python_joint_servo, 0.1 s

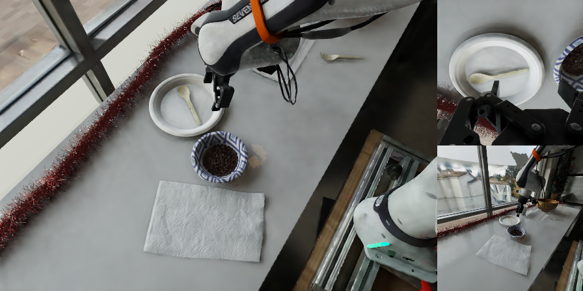R joints 0 6 -5 -138 30 152 -77, 530 -27 104, 18 21 -96, -73 68 1, 88. Camera 260 346 735, 25 -37 -90, -84 -55 0
arm.servo_j([-0.003, 0.112, -0.089, -2.409, 0.524, 2.652, -1.351])
arm.gripper.move(0.088)

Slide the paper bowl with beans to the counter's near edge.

arm.servo_j([0.079, 0.107, -0.076, -2.443, 0.343, 2.679, -1.106])
